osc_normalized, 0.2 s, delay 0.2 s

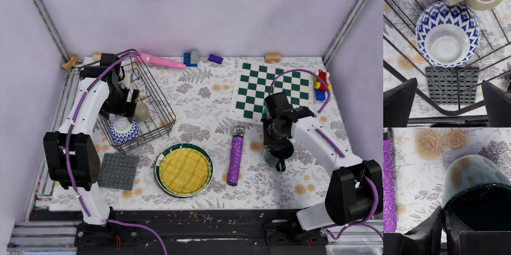R 272 -234 96, 29 -1 -96, -4 -100 0, 6. L 363 281 147, 25 -2 -97, -16 -99 -2, 78. Camera -161 46 979, 50 -1 -87, -1 -100 1

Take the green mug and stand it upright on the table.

[-0.002, 0.001, 0.001, -0.001, -0.002, -0.004, 1.00, 0.001, -0.006, -0.002, 0.003, -0.004, -0.004, -0.82]
